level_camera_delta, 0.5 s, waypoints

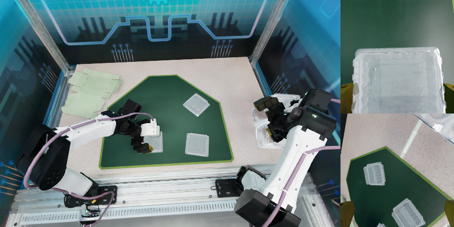R 340 580 348, -11 79 61, 49 58 -65, 92. L -87 764 345, 56 83 2, 3 0 -100, 83. Camera 824, 0 85 53, 100 0 0

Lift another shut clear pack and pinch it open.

R360510540554395487501 L530380510502489458485
